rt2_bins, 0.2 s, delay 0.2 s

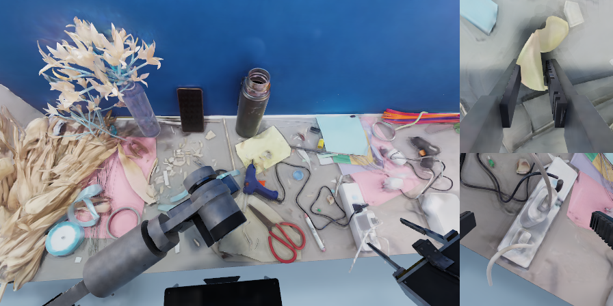R 309 -393 134, 57 1 -82, 49 -81 32, 92. L 403 44 21, 0 0 -100, 49 -87 0, 18. Camera 306 22 622, 43 -8 -90, -7 -100 6

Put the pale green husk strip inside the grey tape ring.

0 128 128 128 128 128 128 0 128 129 136 128 128 128 255
